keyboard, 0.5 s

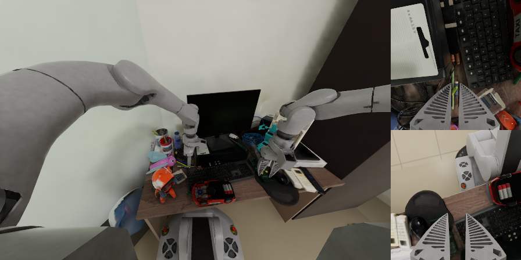R 352 497 350, 0 100 0, -98 0 19, 39. L -46 598 501, -7 100 0, -3 -1 -100, 16. Base. Camera 645, 0 54 84, 100 1 0

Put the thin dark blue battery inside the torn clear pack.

L> d1 f7 s1 i1 x5
